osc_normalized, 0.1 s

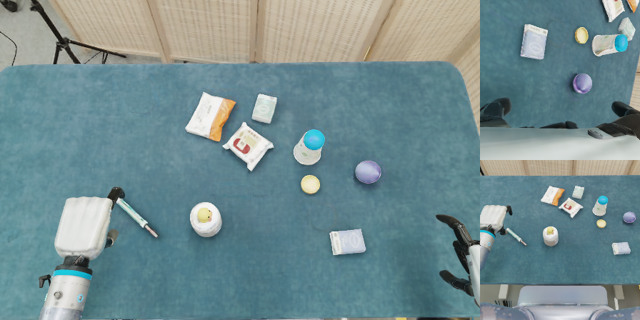R 310 -382 215, 46 40 -79, 79 23 57, 102, tips -19 75 129, -32 165 125, -32 79 85, -47 75 74, -63 69 70. L 369 224 177, 33 -17 -93, 91 -20 36, 63, tips 3 87 123, 20 141 139, 27 74 102, 42 71 88, 56 65 74. Camera 219 -23 846, 37 1 -93, 1 -100 0

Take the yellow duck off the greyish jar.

[0.000, 0.000, 0.000, 0.000, 0.000, 0.000, -1.00, 0.000, 0.000, 0.000, 0.000, 0.000, 0.000, 0.000, 0.000, 0.000, 0.000, 0.000, 0.000, 0.000, 0.000, 0.000, 0.012, -0.072, -0.021, 0.023, 0.032, -0.009, -0.16, 0.000, 0.000, 0.000, 0.000, 0.000, 0.000, 0.000, 0.000, 0.000, 0.000, 0.000, 0.000, 0.000, 0.000, 0.000]
